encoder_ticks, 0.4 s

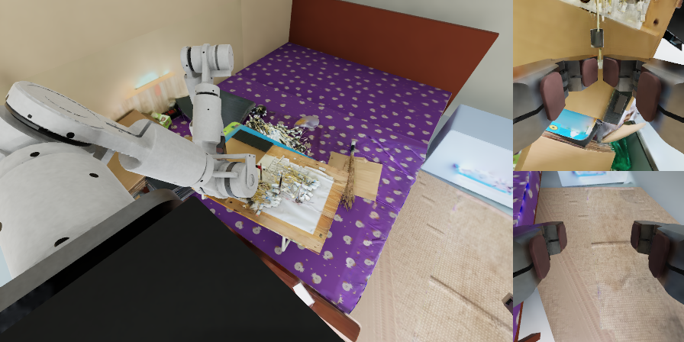R joints 110 -89 72 80 -10 -54 -158, 718 -437 -4, 74 -3 -68, -4 -100 0, 101. L joints -125 -95 58 -104 21 131 98, 400 600 65, 5 -8 -100, -87 -49 0, 16. Torso joints 352. Base. Head 45 50. Camera 44 47 819, 46 45 -76, 70 -71 0
3297,1040,2866,2957,1931,1434,254,101,626,964,2712,864,2292,3536,3159,16,352,0,0,2048,2555,2615

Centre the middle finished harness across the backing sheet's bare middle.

3297,1040,2866,2957,1931,1434,254,101,614,1119,2688,1012,2166,3500,3304,16,352,0,0,2049,2554,2615
